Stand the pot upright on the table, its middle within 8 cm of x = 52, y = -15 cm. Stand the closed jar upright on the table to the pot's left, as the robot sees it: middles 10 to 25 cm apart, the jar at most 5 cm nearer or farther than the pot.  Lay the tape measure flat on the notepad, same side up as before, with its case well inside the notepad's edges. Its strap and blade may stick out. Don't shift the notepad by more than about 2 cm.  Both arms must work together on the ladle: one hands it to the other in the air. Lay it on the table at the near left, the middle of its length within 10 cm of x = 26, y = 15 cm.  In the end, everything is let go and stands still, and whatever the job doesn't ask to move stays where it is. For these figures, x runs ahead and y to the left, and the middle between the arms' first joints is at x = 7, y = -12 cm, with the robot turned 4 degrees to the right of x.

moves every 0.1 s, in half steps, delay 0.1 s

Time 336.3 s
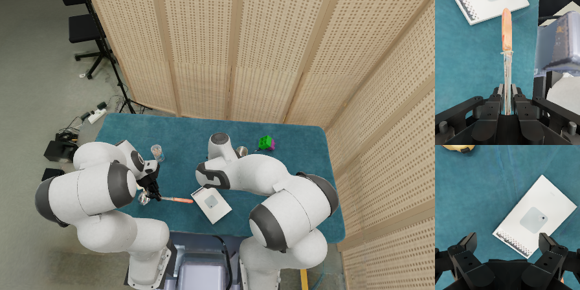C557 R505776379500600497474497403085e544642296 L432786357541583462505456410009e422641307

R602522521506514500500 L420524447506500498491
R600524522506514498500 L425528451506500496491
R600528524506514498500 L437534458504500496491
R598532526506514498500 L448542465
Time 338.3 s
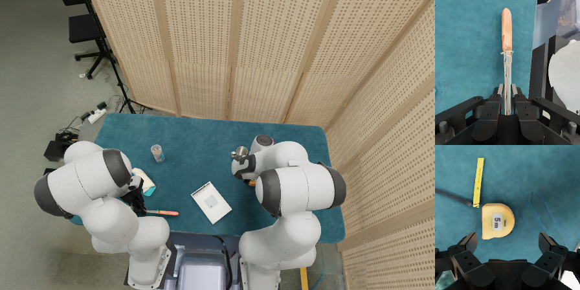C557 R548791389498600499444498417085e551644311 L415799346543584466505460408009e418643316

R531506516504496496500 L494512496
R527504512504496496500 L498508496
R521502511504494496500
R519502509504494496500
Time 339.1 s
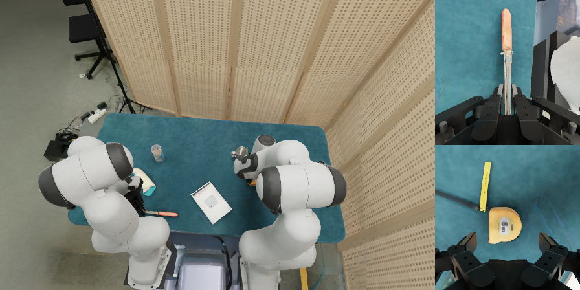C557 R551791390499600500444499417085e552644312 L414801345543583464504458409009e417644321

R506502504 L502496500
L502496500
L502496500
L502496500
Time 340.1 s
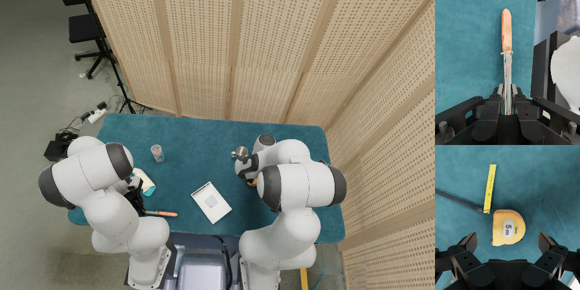C557 R553792391500600500446500416085e552645314 L414801345543583464505458409016e417644321

R498562498 L504496500500500500540
R498560498 L494476506500500500540
R498552500498506500500 L483458513500500500537
R496538502500508500500 L473436524498500500524
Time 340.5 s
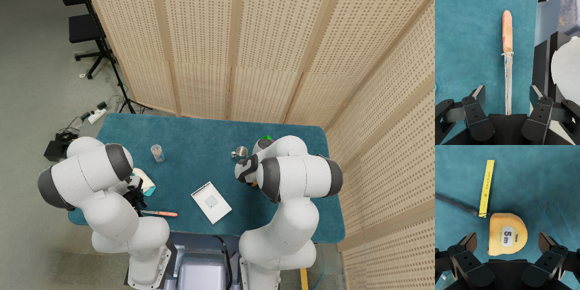C557 R553800390500600500447500415085e553647321 L414800346543583465504459409068e417644319

R496526504500508500500 L462422533498498502511
R496518504500508500500 L463418547
R496512504500506498500 L467420554
R496508504502506498500 L480430559503500514500
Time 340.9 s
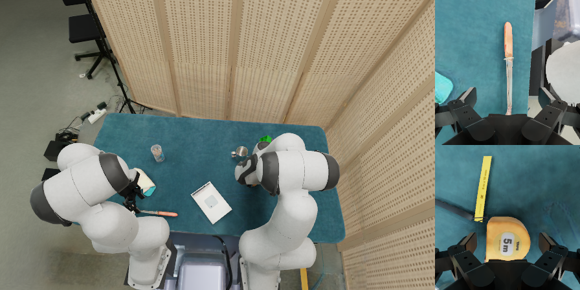C557 R553805390499600499447499415085e554650326 L412790352545583466504461408085e418642310

R496506502502506498500 L488440561508500524500
R494504502502506500500 L495460542506502524500
R492502501500506500500 L505466540508502524500
R492502501500506500500 L506474536507502522500
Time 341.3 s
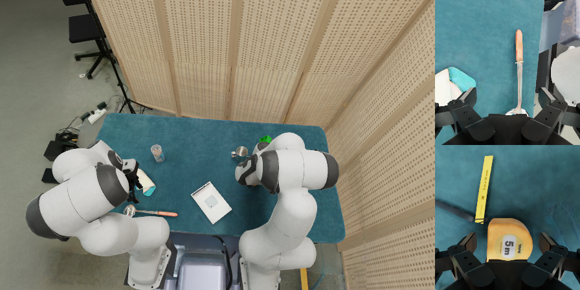C557 R553806390500600500447499415085e554650327 L411782360540587471508466406085e419641301

R492500501500506500500 L506480534507502522500
R492500503500506500500 L504488526505502520500
R492500503500506500500 L503492522503502520500
R494500502 L501494516503500518500
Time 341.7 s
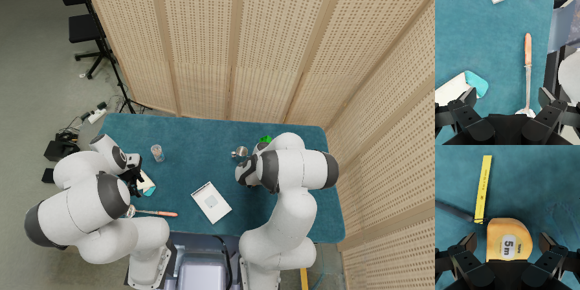C557 R553806390500600500446499416085e554651327 L413778366534591476509471405085e421641296

L501496514503500516500
L499496512503500516500
L499496512501502514500
L501496512501502514500
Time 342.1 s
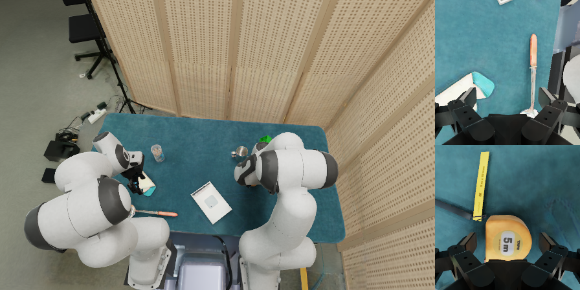C557 R552806391500600500445500417085e554651327 L415776369531593479511475404085e422641294

L499498512501502514500
L497500508499500512500
L494502502499500512500
L492504499497500510500
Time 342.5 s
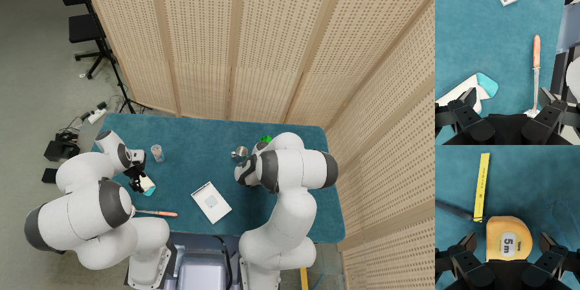C557 R552806391500600500444500417085e554651328 L416775371529594480511476403085e422642293

L492504499497502510500
L492504499497502510500
L496504498499502508500
L496502500
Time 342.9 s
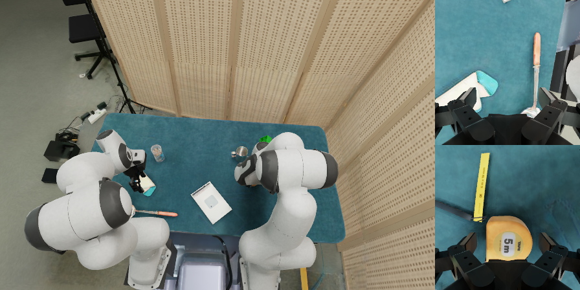C557 R552806391500600500444500417085e554651328 L415776371526594480511476404085e422642293

L498502498
hold
hold
hold
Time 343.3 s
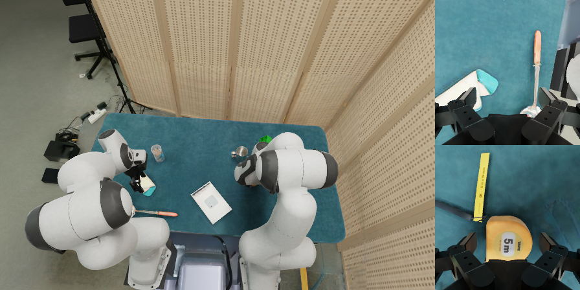C557 R552806391500600500444500417085e554651328 L415776371524595479511476404085e422642293

hold
R500500498500500500460
R500500498500500500460
R500500498500500500460
R500500498500500500460
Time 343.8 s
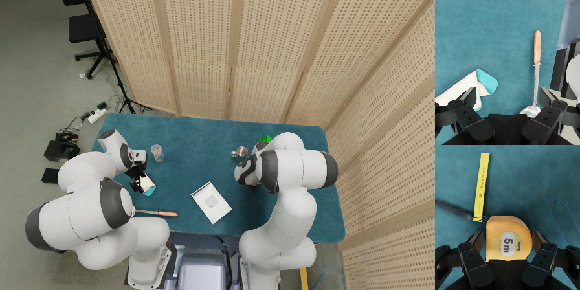C557 R552806391500600500444500417061e554651328 L415776371524595479511476404085e422642293

R500500498500500500460
R500500498500500500460
R500500498500500500460
hold
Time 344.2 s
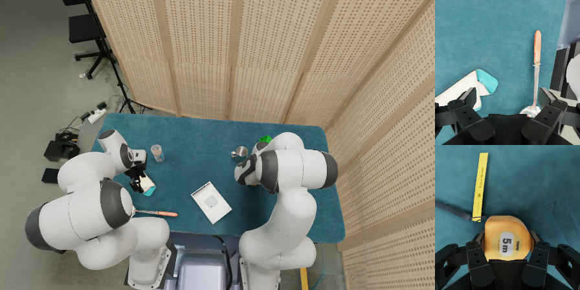C557 R552806391500600500444500417055e554651327 L415776371524595479512476404085e422642293

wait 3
R494474496 L504500526502500502500
R489450493 L507500552506500506500
R467436482 L511500579509500509500
R446424471 L516500597507500512500
R423428461 L521504609505498512500
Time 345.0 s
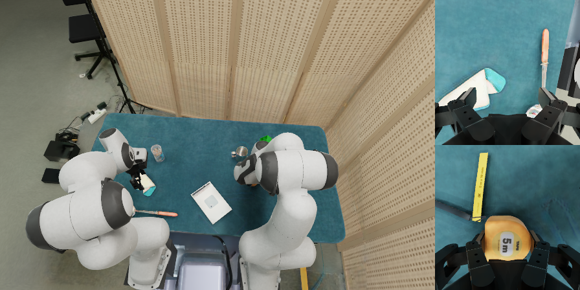C557 R551804390500600498445498417055e553650325 L414775376521597485512482402085e423641294

R410438448 L524512617503498510500
R408452440 L522520619501498510500
R412462438 L522526619501498510500
R416468441 L522528621501498510500
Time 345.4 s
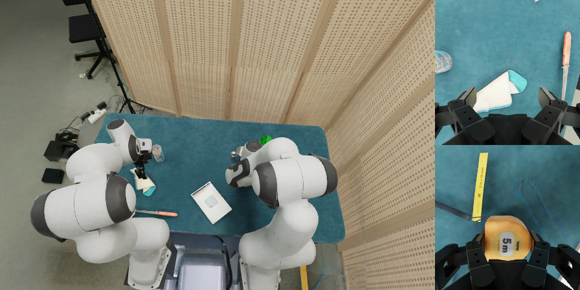C557 R538799385500600498446498416055e549646318 L416772389514599491513489401085e424641300

R418472443 L522528621501500510500
R418472447 L522528621501500512500
R418472447504504500490 L520528621503500512500
R419472449506504500490 L520528621503498514500
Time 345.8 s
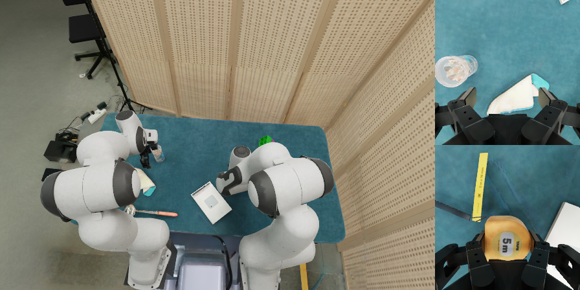C557 R525798377500600497446498416055e545645313 L419772404509600496514495401085e425642310

R419470449506504500490 L520530619503498514500
R421472449506504500490 L519530613501500512500
R421472451506504500490 L519532609501500512500
R423478451506502500490 L515532581499500508500
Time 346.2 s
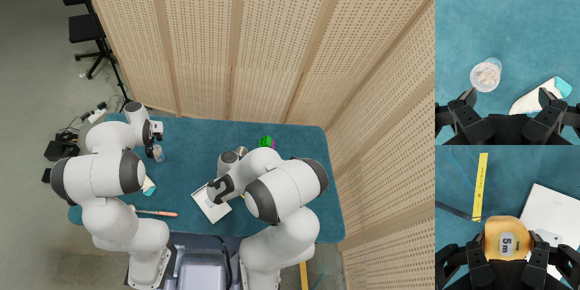C557 R511798370499600497445497416055e542644311 L420772418503600501514500401085e426643320

R431482454506502500490 L512534557496500506500
R450484465506504500490 L510534533
R464496474506504500490 L510530523
R475504482506504500490 L509528519
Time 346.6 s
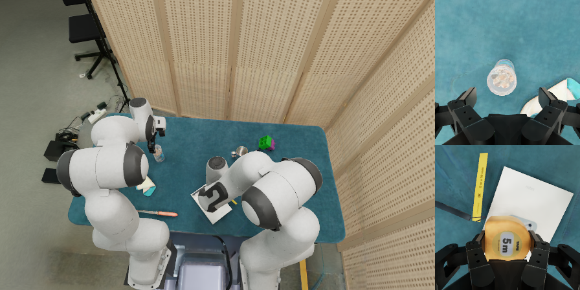C557 R500797364499600497445497416055e540644309 L421772424500600502514502401085e426644325

R479512487506502500490 L509526519
R481518489 L509528517
R486522493 L507526512
R490524495 L502522506
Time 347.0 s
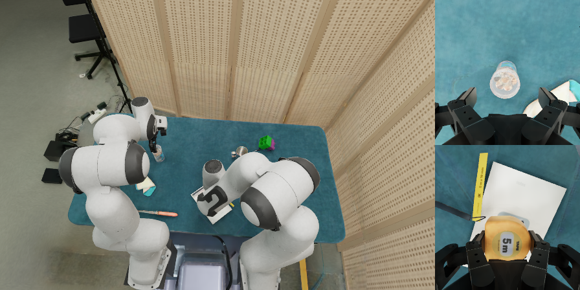C557 R497799362500600499444499417055e539645310 L422774426500600501514501401085e427645327

R494524500 L498512502
R496522504 L494502498
R496520506 L494492496
R497518508 L496490494
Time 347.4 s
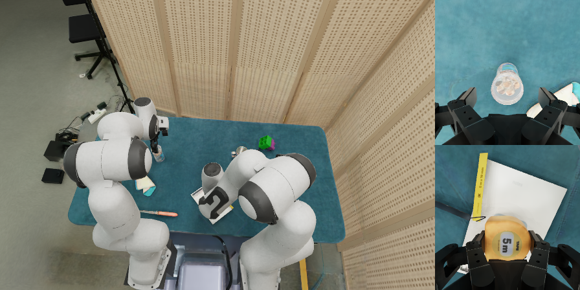C557 R497802360500600499444499417055e538646314 L423777427499600499514499401085e427647331

R495512508 L498490494
R493506509 L499490492
R493502511 L501490492
R491498511 L501490492
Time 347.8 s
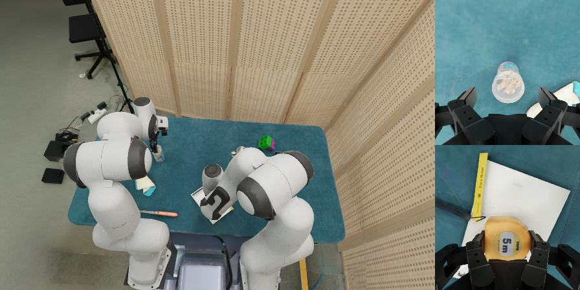C557 R497804360500600498444499417055e537647316 L422777428499600499515499401085e427647331

R493498511 L501492492
R495498508 L501494492
R496500506 L501498490
L501500488
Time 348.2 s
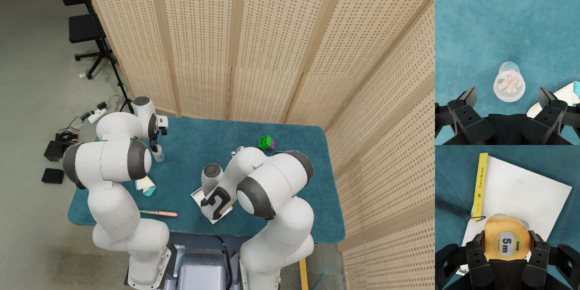C557 R496804361500600500444500417055e537647316 L422776428499600500515500401085e427646331

L501502490
L502502494
hold
hold
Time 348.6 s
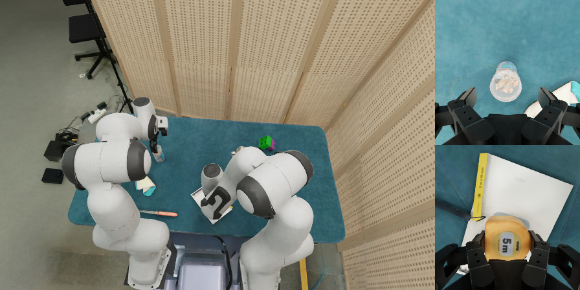C557 R496804361500600500444500417055e537647317 L422776426499600500515500401085e427646330

hold
hold
R502498500500500500530 L494520504
R502498500500500500530 L488540505
R502498500500500500530 L488562505
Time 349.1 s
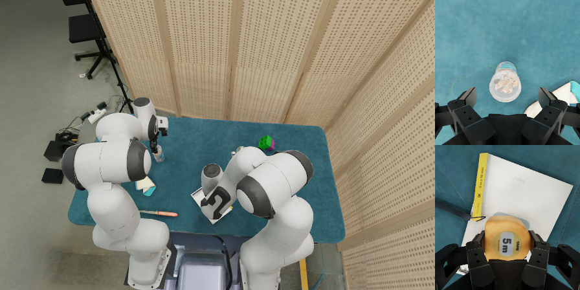C557 R496804361500600500444500417058e537647317 L422776426499600499515500401085e427646330

R502498500500500500523 L489580509
R502472498500500500510 L493588514
R502446498 L495590516
R506418502 L495580518
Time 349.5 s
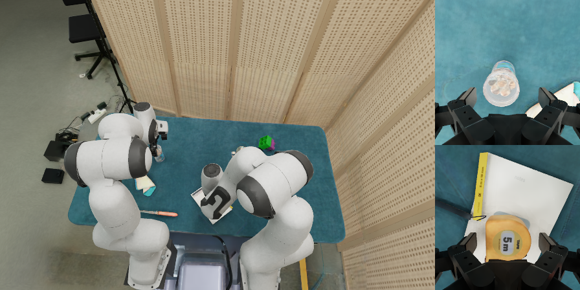C557 R496804362499600500444499417085e537647316 L421783425499600499514499401085e427647333

R514394503 L497570518
R531386514504490496500 L499556518
R543390519504486496500 L499546520
R539418511502486498500 L501536520
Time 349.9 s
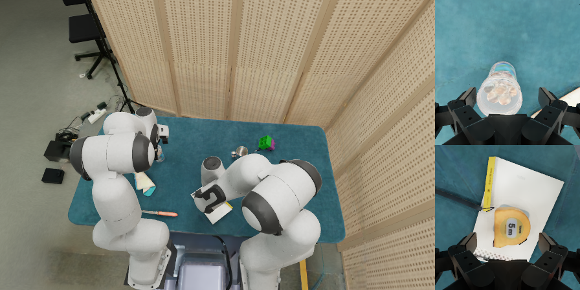C557 R496793365499600499444499417085e539644305 L421790425498600499514499401085e427650339

R541438515500480500500 L501532520
R541454515498476502500 L501530520
R541464515496474502500 L501530520504498496500
R533470510496478502500 L501528520504498496500
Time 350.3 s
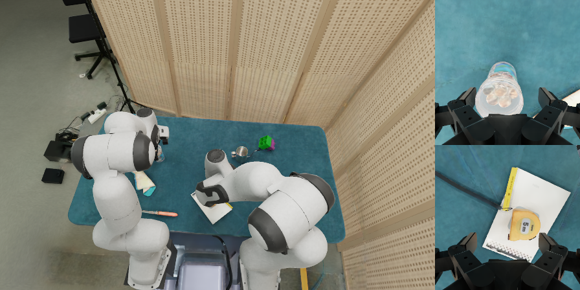C557 R502784369501600501452502412085e542642295 L420792425498600499514499401085e428650340

R527472508496480502500 L501528520
R520472503496484502500 L501528518
R518474501498486502500 L503528516
R518474501498486502500 L501526514
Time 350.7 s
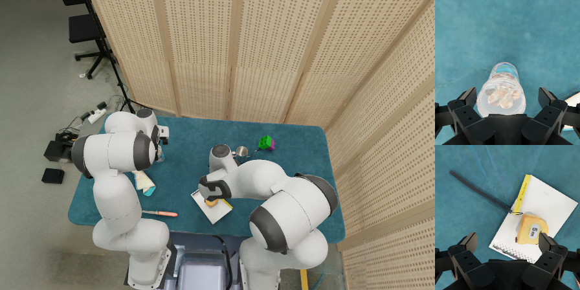C557 R505782372501600501460501408085e544642295 L420793425498600500514500401085e428651341

R518476499498488502500 L501520514
R518476499498488502500 L501510512
R518476499498488502500 L503500512
R514478495498490502500 L503494508
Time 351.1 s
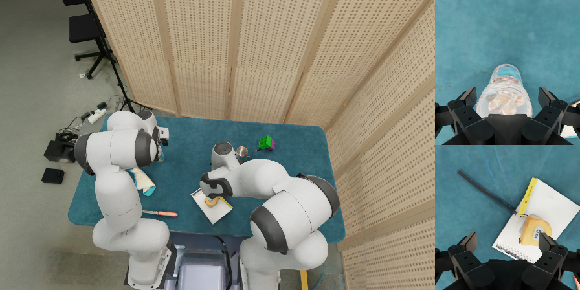C557 R507781374501600501464501407085e544641295 L420796426499600500515500401085e428653344

R509480491498492502500 L502492502
R507482489498494502500 L502494496
R505482488498494500500 L500496494
R505482486498494500500 L499496492
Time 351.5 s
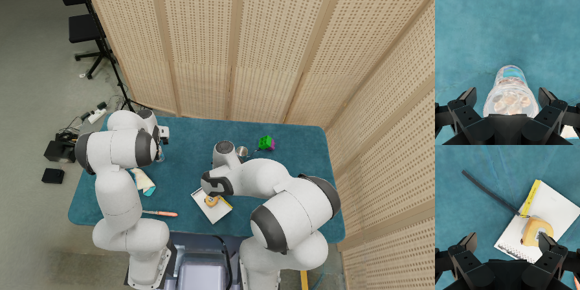C557 R508780375500600501466501406085e544641294 L421796428500600501514501401085e427653344

R505482488 L499496492
R503484488 L499496492
R501488490 L502496494
R501494492 L502496494
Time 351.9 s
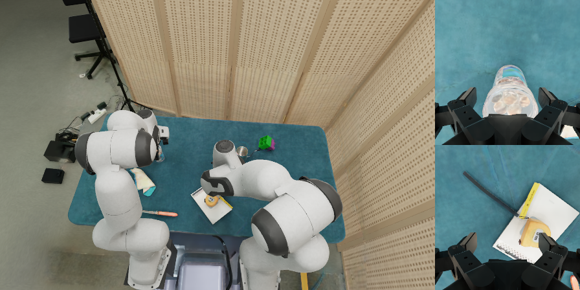C557 R509778375501600500468501405085e545641292 L421796428500600501515501401085e427653344

R501502492 L502496496
R499506492 L500496496
R500508494 L500496496
R498506498 L500496496
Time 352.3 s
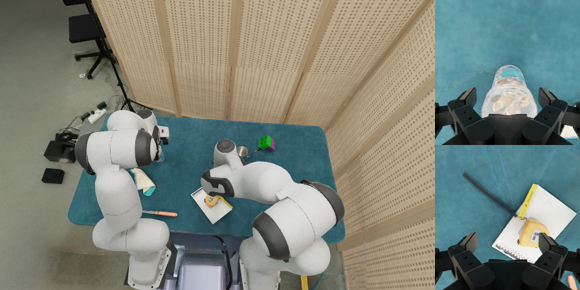C557 R509778374501600500468500405085e545641290 L421796428500600500515500401085e427653344

R496502502 L500496496
R494502504 L500496496
R494502504 L500496496
R494502504 L500496496
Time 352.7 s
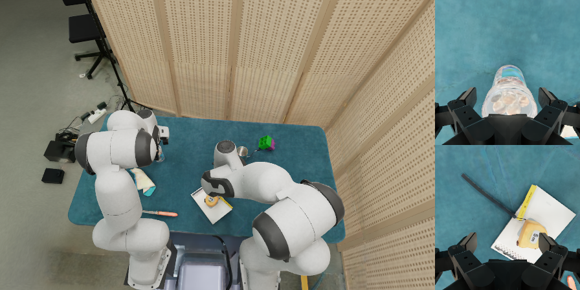C557 R510778373501600500468500405085e545641290 L421796428500600500515500401085e427653344

R496502502 L500498496
hold
hold
hold
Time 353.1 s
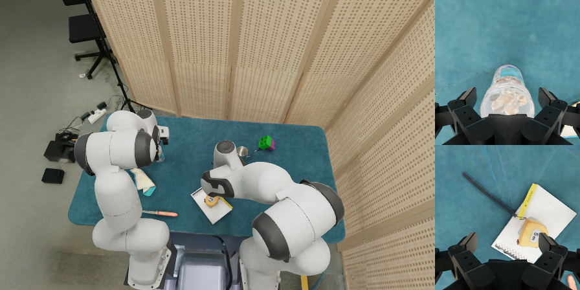C557 R509778373500600501468501405085e545641290 L421795427500600500515500401085e427653343

hold
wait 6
L500500502500500500460
L500500502500500500460
L500500502500500500460
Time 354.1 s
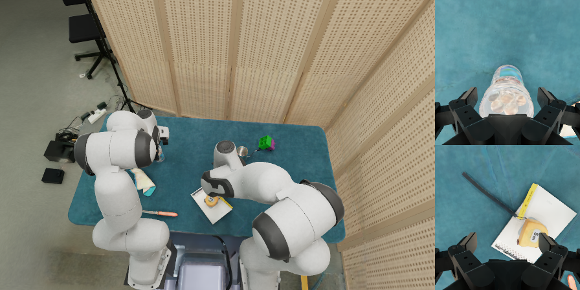C557 R509778374500600501468501405085e545641290 L421795427500600500515500401075e427652343

L500500502500500500460
L500502502500500500460
L500502502500500500460
L500502502500500500460
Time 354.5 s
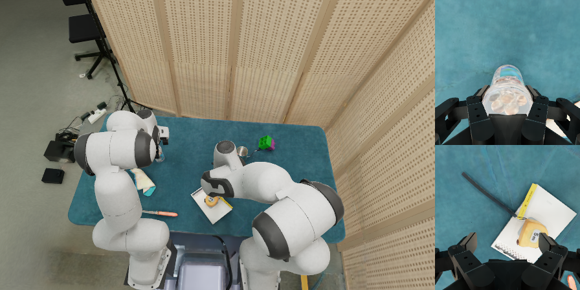C557 R509778373500600500468500405085e545641291 L421795427500600500515500401049e427652343

L500502502500500500460
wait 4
R512500523500496500500 L504476500
R523500547500492500500 L510452497
R539502570498486500500 L531440484
R552504587498480500500 L552430473
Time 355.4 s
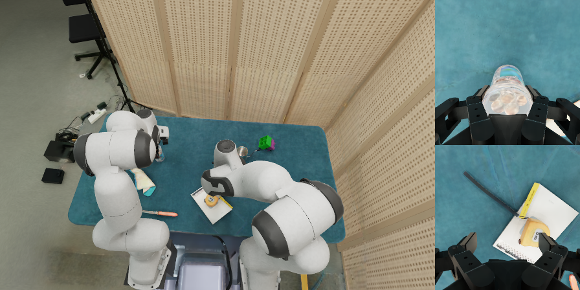C557 R510778376500600501469501405085e545641292 L421794427500600500514500401049e428652342

R558508594498478498500 L573442459
R562510596498476496500 L587458444
R560510594498474496500 L590476436
R558510592498474496500 L586486432
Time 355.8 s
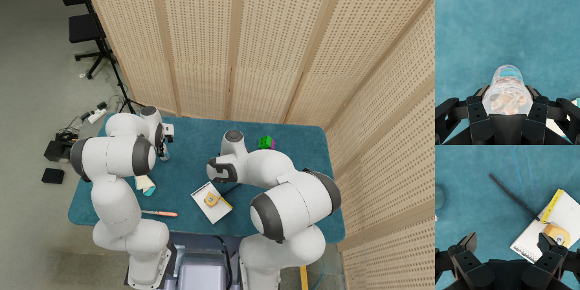C557 R516778388498600501475500403085e545642301 L431787424501600500513500401049e429648335

R558508592498474494500 L582490435
R558506590498474494500 L578490441
R560504590498474494500 L575494445
R562504590498472494500 L575500447504498506490
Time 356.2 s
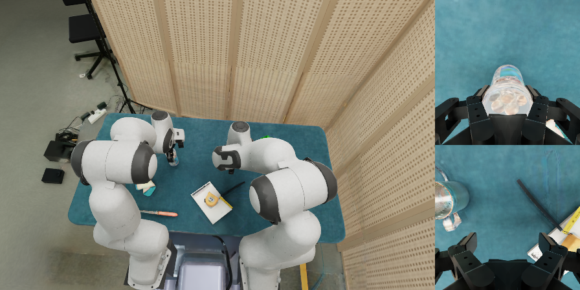C557 R523779400497600501484500401085e547644311 L444787415502600498514498401049e432646330

R564502590497472492500 L561514454504498506490
R562502588497474492500 L548524463504498504490
R548502565497480492500 L526520474504498504490
R546502559497480492500 L513522485504498504490
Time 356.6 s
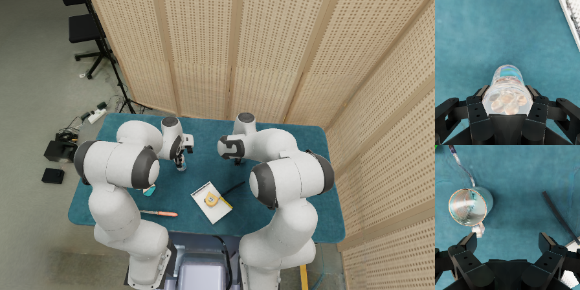C557 R529780413497600501493501400085e548647319 L454789409502600498513498401049e434646329

R543500551497480492500 L506522494504496504490
R543496549497480492500 L506524498502496504490
R541494541497482492500 L506524500
R539494538497484492500 L506526502
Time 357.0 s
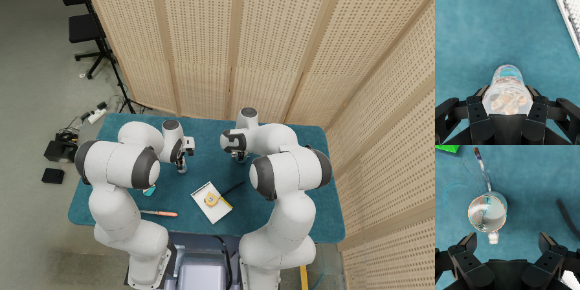C557 R533781420497600501499501400085e549649325 L454790407502600499514499401049e434646329

R536494532497486492500 L508526503
R534496528497486492500 L508524503
R534494524497486492500 L508522503
R534494524499488492500 L508520503
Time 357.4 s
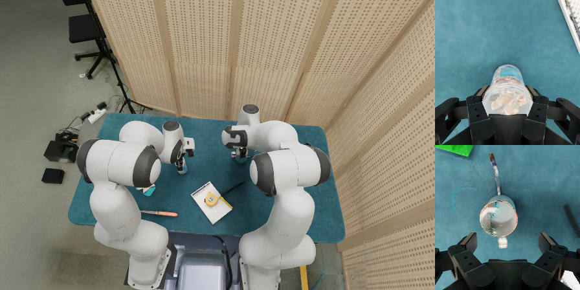C557 R535781424497600500502500400085e550651328 L454792407502600499514498401049e434646330

R533494522499488492500 L506518506
R533494522499488492500 L506518506
R531492516497488492500 L506516506
R529492512497488492500 L506516506
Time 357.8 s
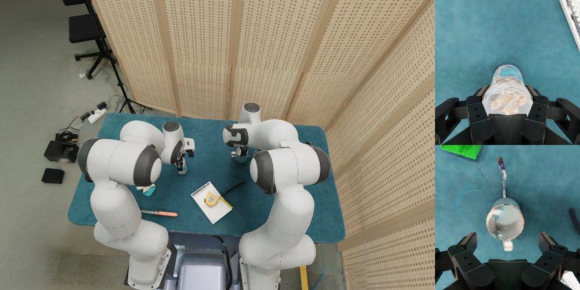C557 R536781426497600501503501400085e550652330 L454793407502600499514498401049e435647331

R527492508497490492500 L506514506
R524492506497490492500 L506514506
R524492504497492492500 L506512504
R524492504499492492500 L506510504
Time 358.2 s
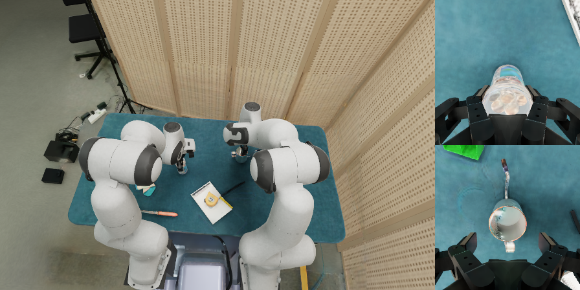C557 R537781427497600500505500400085e550652330 L455794407501600499515499401049e435647332

R520492505500492494500 L504504504
R514494501500494496500 L500500504
R506496500 L500498504
L498498504
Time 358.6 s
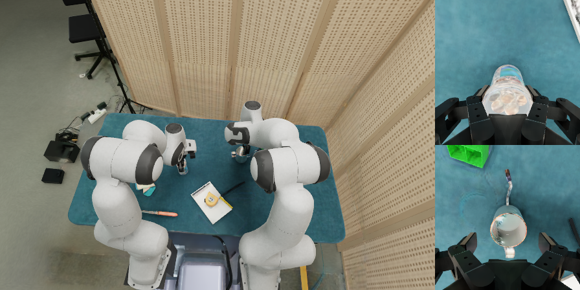C557 R540781428500600500508500400085e550652330 L455795407500600500515500401049e435648333

L498498504
hold
hold
hold
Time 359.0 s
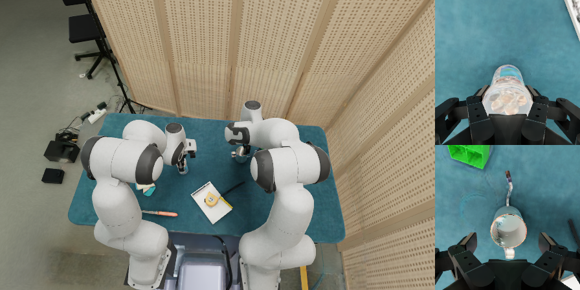C557 R540781428500600500508500400085e550652330 L456795408500600500515500401049e435648333

hold
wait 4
R498520498 L498500498500500500536
R496542498500496500500 L498500498500500500536
R496560498 L498500498500500500536
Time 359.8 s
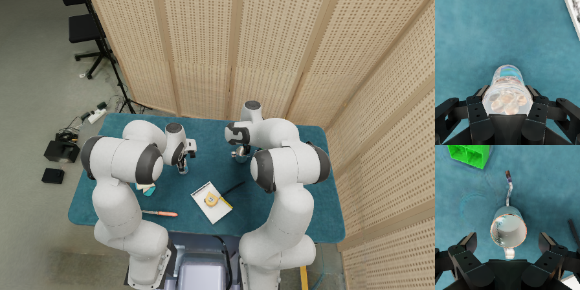C557 R540781428500600500509499400085e550653331 L456795408500600500515500401053e435648333

R496574500 L498498498500500500527
R496572502 L498472498500500500514
R498566504 L498446498
R498550504 L498418498
